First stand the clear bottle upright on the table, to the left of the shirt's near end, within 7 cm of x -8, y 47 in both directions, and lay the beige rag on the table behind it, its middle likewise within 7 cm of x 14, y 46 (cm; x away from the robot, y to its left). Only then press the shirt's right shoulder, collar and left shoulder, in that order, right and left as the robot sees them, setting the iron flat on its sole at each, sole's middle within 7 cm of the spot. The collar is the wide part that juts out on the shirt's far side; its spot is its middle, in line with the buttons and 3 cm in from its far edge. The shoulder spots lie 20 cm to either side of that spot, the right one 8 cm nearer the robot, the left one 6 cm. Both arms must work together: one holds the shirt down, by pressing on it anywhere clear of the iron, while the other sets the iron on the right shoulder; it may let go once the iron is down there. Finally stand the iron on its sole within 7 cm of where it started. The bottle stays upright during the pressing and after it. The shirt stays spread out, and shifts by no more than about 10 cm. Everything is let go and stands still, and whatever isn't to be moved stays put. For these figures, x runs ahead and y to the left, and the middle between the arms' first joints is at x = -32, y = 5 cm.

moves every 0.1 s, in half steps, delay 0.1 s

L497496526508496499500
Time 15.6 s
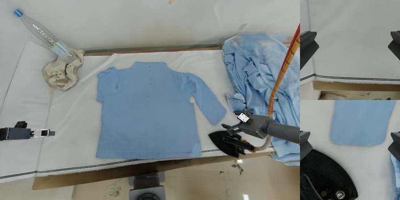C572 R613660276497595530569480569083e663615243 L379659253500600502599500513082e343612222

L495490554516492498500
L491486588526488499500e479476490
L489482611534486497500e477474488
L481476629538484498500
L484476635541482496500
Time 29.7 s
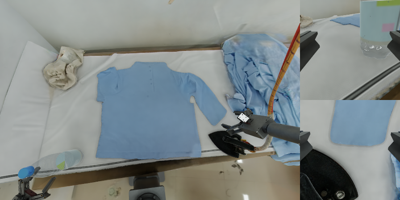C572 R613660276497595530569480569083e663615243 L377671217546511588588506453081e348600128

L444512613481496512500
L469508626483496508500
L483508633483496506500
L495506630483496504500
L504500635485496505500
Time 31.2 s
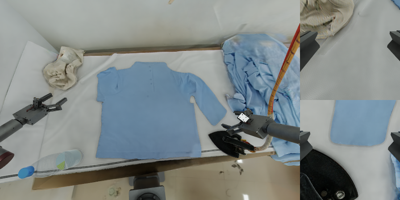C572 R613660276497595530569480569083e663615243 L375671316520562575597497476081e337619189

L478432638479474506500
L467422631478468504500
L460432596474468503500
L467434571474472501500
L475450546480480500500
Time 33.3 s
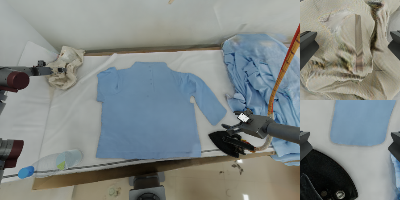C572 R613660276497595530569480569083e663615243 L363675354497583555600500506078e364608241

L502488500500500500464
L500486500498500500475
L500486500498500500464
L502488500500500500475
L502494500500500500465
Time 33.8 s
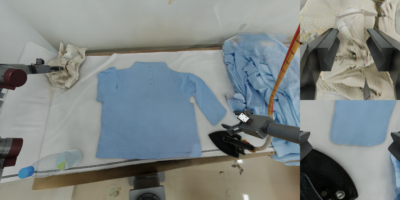C572 R613660276497595530569480569083e663615243 L363672354497584555600500505027e365607242

L498500498500500500473
L500500500500500500475
L498502500500500500475
L500500500500500500475
hold
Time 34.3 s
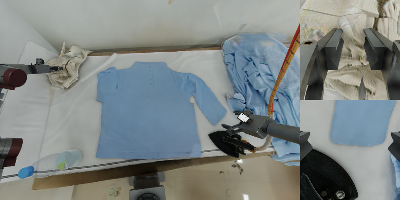C572 R613660276497595530569480569083e664615243 L363672354497584555600500505025e364607242

hold
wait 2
R503498494496496504500 L503480492
R505496488491494509500 L505460486
R514494479484490515500e567452434 L504436478
R519492472480486518500e577436417 L507422473
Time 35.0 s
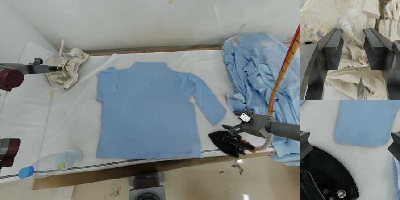C572 R613659274488596524565489575083e669611236 L365665350498584554600500505025e362605241

R527490467476488520500 L510420463498500500490
R526492462474486523500 L517426451496498500490
R526492460472486523500 L527444430492498499490
R527496454470486521500 L531464415488498499490
R523492456473484525500 L536488399486496499490
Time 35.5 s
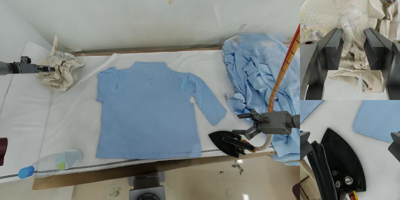C572 R619655266467594500552519584083e681599220 L371649334497587548600499507025e356603238

R522490458477482528500 L541504390482496500490
R529490451489482529500 L541522392482498500490
R537488447501484532500 L539532393484498498490
R544500442511494529500 L532544401486498499490
R539500450524500524500 L525548408486498501490
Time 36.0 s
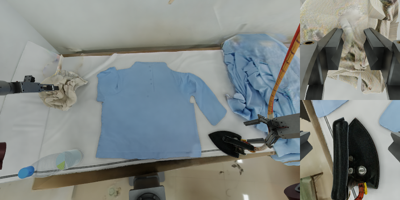C572 R627652255444582490529531591083e678607209 L381654307497593536599499511025e353607234

R537504455530504519500e479542385 L523552416488500501490
R532504463532506517500e478526381 L522552424490500499490
R534504461533508515500 L520550426490498499490
R534504465533508515500 L518548425490498499490
R531504467533508515500e461512406 L515536435494500499490
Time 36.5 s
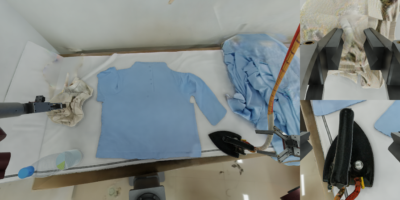C572 R636652246433572516527504596083e671618185 L387666287497596527599499514025e351615227

R531502469535508516500e463500408 L512526443
R529502469529508513500 L509520453
R525500472525508513500 L506516460
R518500482519506510500 L502508478
R513500487513504507500e491484467 L501504492
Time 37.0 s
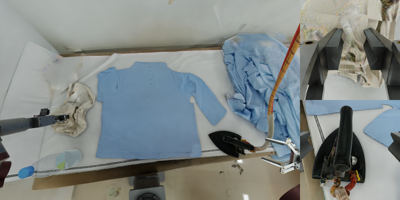C572 R643652239427557537532481593083e663620169 L389671276497597526599499513024e349619222

R507500493508502505500e500480476
R503502494
hold
hold
hold
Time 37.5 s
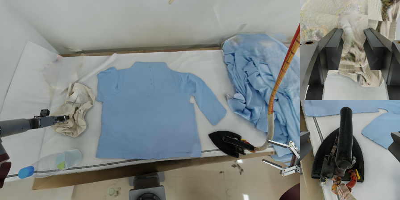C572 R644652238426555539533479592083e662619166 L389671276497597526599499513024e349619222

R490514503500498500490 L500500500500500500540
R477528508498498500490 L500500500500500500540
R471538509498498500481 L500496500498500500540
R469540509500498500487e483512490 L500494500500500500533
R471540511500500500485e483512490 L500472500500500500518
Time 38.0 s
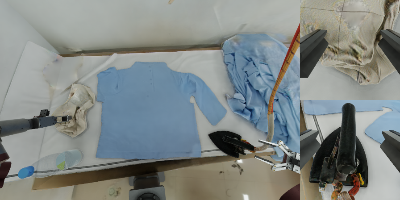C572 R638660240425555537531479593061e659622166 L388670275497597525599500513076e349617224

R477540512500500500492 L500452498500500500509
R481538510500498500494 L508426503502504500500
R485536511 L514410503504510500500
R489532511 L537436516510528497481
R491530511 L556470526515542495481e490482501
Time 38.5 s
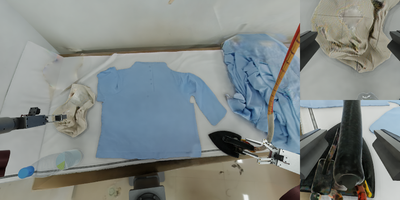C572 R634668243425556536530479593054e657625166 L392654277500596528600499503076e351613229

R495516506 L562494524515546495469e485498488
R498504502 L558504524517548496481
R498500500500500500460 L562510522515548495471
R500500500500500500460 L562512520515546495481
R500500500500500500460 L562516520515546495476
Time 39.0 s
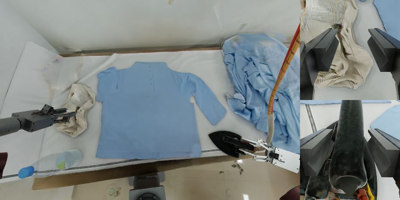C572 R634670244425555537530479593028e656627167 L410655283521590538588499453025e349615226

R500500500500500500473 L562520520515548495485
R500500500500500500473 L562526520515548495486
R500502500500500500473 L562532518513546495493
L563538516513546495500
L564540519513548493500
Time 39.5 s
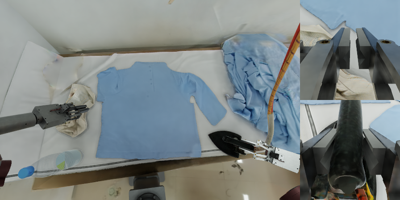C572 R634670244425555537530479593028e656627167 L425661289540584537562505422007e350620222

L565544517513548493500
L565542517513546495500
L565546517513546495500
L564548519513546493500
L547564513507530495493
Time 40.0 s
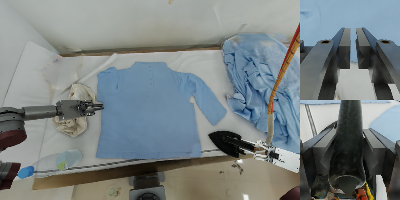C572 R634670244425555537530479593028e656627167 L443675294558577524519516403003e355625222

L527576507502516496493
L512560499502506498500
L504542496
L502532498
L500526498
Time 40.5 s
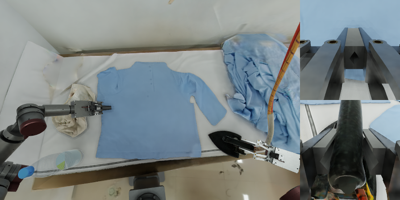C572 R634670244425555537530479593028e656627167 L445687294560576522515517403000e358629221

L500514498
L502504500
hold
hold
hold
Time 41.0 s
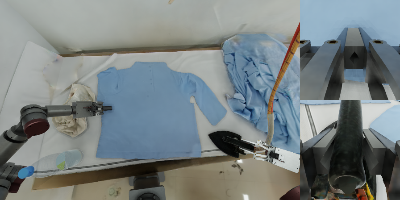C572 R634670244425555537530479593028e656626167 L445688294561576523515517403000e359630220

hold
R500494500500502502490
R500490502
R502478504494502501490
R501468506490500503490
R501458510494498503490
R499454514496500502490
R494452523498504500490
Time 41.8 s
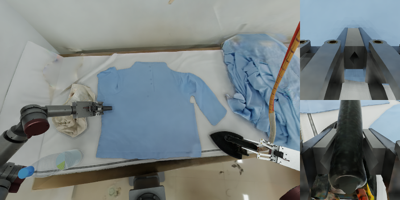C572 R634664245425556534533488594028e659625169 L445688294561576523515517403000e359630220

R489454531500504500490
R483460545500508502490
R478466554500510502490
R473476568500512502490
R468484579498516502490
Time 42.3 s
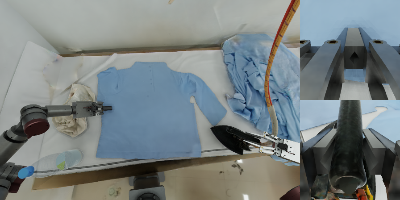C572 R629656257427557539543493590027e661626173 L445688294561576523515517403000e359630220

R461490593498520504490
R456490600498520504490
R448490613498524504490
R444488621500526504490e483540567
R437488624500526504490e479542572
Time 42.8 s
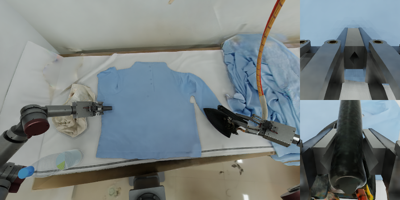C572 R618656283436558551562500578028e659632184 L445688294561576523515517403000e359630220

R435486626500528504490
R434486620502528502490
R430486620504528500490
R426484615504528502490
R424482615506528501490
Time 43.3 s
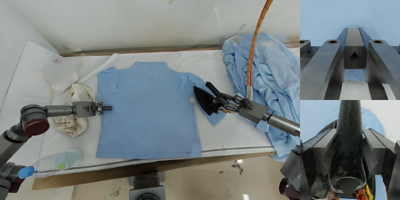C572 R601657313451559565582505557028e651641205 L445688294561576523515517403000e359630220

R422482613506526501490
R421482609506526501490
R420482600506526501490
R423480591506524501490
R430484577504520500490
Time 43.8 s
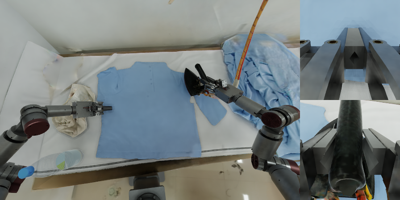C572 R583657339471558576594504533028e632647227 L446688294561576523515517403000e359630220

R433486568504518500490
R440494556504514500490
R449500547504512500490
R458510538504510500490
R465518531502508500490
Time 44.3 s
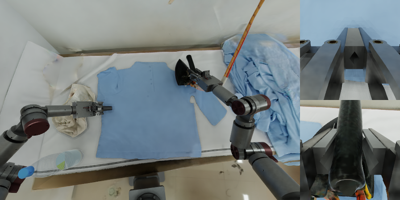C572 R570660352482558580598504520028e613647236 L446688294561576523515517403000e359630220

R478524520e486500503
R485526513502502500490e498504496
R483526506505502486490
R480528500507500473490
R478524498507498471490
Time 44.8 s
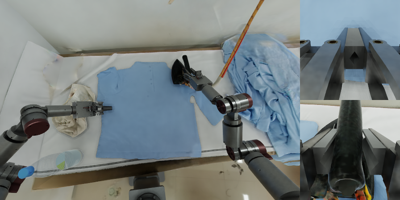C572 R566667355489556582598494517028e607648236 L446688294561576523515517403000e359630221

R480522498507500475490
R484516498504500482490
R490510499501500488490
R494504499
hold
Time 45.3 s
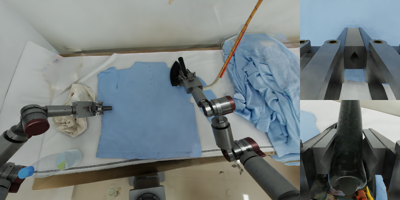C572 R562670355497554584596479517028e602648235 L446688294561576523515517403000e359630221

hold
hold
R504496498499498506490
R506492499499498512490
R514482501496500522490
R522470502493500529490
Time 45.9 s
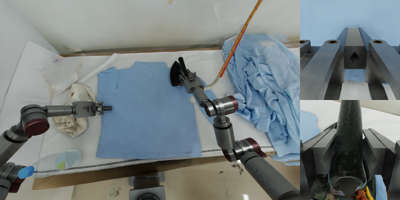C572 R563669354492556583597486519028e604648236 L446688294561576523515517403000e359630221

R519460506495500530490
R511456507498502524490
R491452509499498512490
R475450514
R456454520504494500490
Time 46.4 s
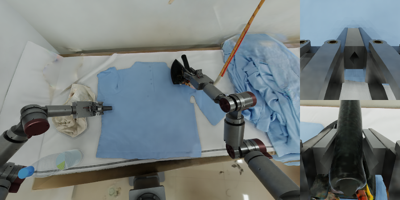C572 R564661355483558579598504519028e606646239 L446688294561576523515517403000e359630221

R443460522504492500490
R427472525502490500490
R415478530502490500490
R402484534504488502490
R394482538504486502490e458464536
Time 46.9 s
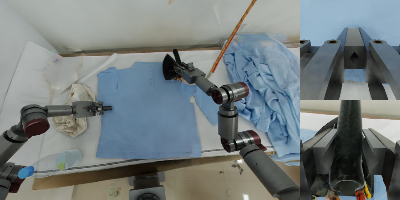C572 R546658362477558578596503526028e597639247 L446688294561576523515517403000e359630221

R398484534504486500490e460460536
R404484533504488500490
R419492530504490500490
R427496523502490500490
R442506518502492500490
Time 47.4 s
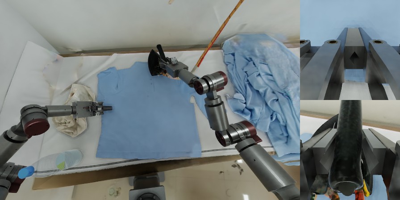C572 R524660369469558575593503536028e588632253 L446688294561576523515517403000e359630221

R454514517504494502490
R469520511
R479524508502496500490
R480524502507498489490
R476526496512500477490
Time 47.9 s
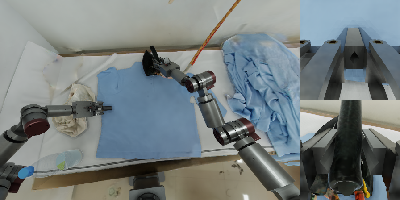C572 R516666371470556577592497538028e583629253 L446688294561576523515517403000e359630221

R475524491513498473490
R479524492511498475490
R483516492508498485490e469494487
R488510495505500488490e475496487
R494508495
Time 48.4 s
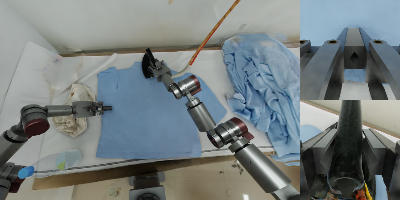C572 R512669370477554581590480538028e577628252 L446688294561576523515517403000e359630221

hold
hold
hold
R502496500496498504490
R504490502493498509490
R514480505490500521490
